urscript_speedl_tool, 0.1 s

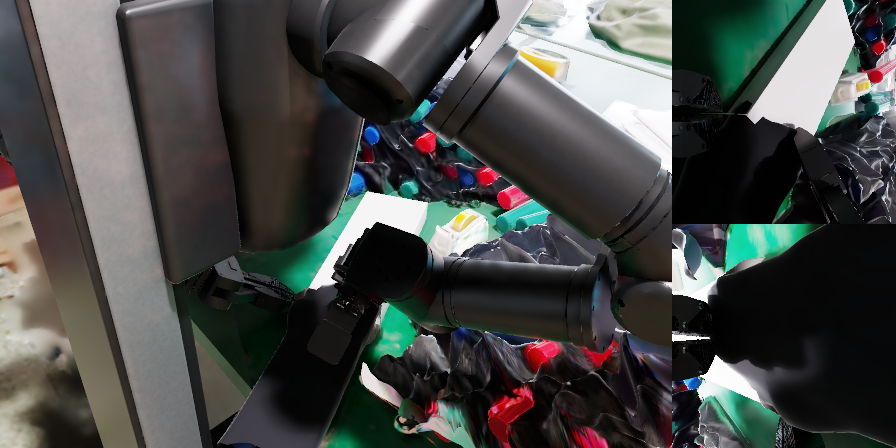R 37 663 803, -3 68 73, -88 -37 31, 0. L -69 697 794, 79 55 27, 35 -3 -94, 2. Camera 716, 0 57 82, 100 0 0

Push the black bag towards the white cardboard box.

speedl(in_tool([0.001, -0.009, -0.009, 0.03, 0.01, 0.00]), a=5) # right
rq_move(255) # right
speedl(in_tool([0.000, 0.000, 0.000, 0.00, 0.00, 0.00]), a=5) # left
rq_move(255) # left
